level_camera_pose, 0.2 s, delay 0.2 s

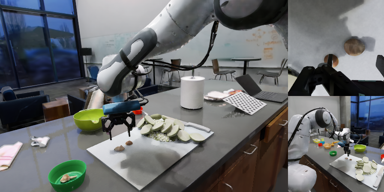R -119 360 677, 1 100 1, -96 1 -27, 76. Camera 429, -1 26 97, 100 4 0
R470590419501600501404501473076

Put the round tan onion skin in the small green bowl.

R469590419500600500403500474076
